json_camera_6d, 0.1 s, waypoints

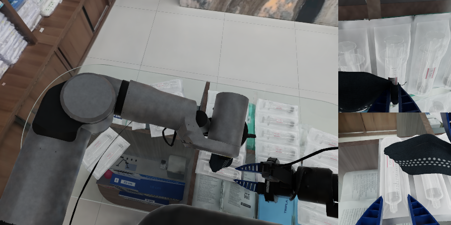R 215 195 700, -79 4 61, 27 -88 40, 29. L 185 85 710, 25 20 95, 16 -97 16, 9. Camera 730, 0 -41 -91
{"right": {"position": [0.215, 0.195, 0.700], "rotation": [-0.556, -0.480, -0.679, 0.266, -0.876, 0.401], "gripper": 0.029}, "left": {"position": [0.185, 0.085, 0.710], "rotation": [-0.955, -0.111, 0.274, 0.160, -0.974, 0.163], "gripper": 0.009}}

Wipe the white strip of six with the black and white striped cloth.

{"right": {"position": [0.215, 0.195, 0.699], "rotation": [-0.556, -0.480, -0.678, 0.265, -0.876, 0.403], "gripper": 0.000}, "left": {"position": [0.194, 0.040, 0.731], "rotation": [-0.940, -0.126, 0.318, 0.151, -0.987, 0.055], "gripper": 0.000}}
